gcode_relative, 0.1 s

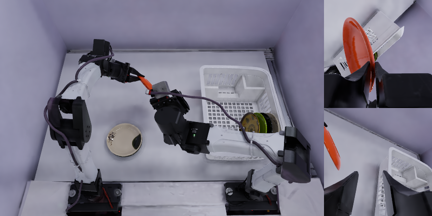R 276 3 294, 99 4 -12, 9 -88 46, 44. L 427 132 206, 31 -67 -67, 72 -29 63, 5. Camera -161 48 968, 50 -1 -87, -1 -100 0

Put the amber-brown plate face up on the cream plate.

T1 G91 G1 X-4.6 Y-14.2 Z-0.3 A0.5 B1.9 C-1.1 S36.0
T2 G91 G1 X0.9 Y6.6 Z-3.2 A-0.3 B-1.9 C0.6 S0.0
